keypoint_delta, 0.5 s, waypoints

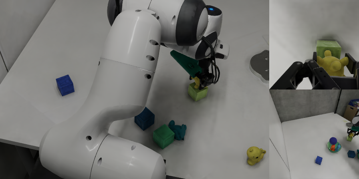R 239 1034 921, 0 100 -1, -50 1 86, 58. Camera 1115, 0 76 65, 100 0 0

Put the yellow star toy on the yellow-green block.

R500500500516499474485500526
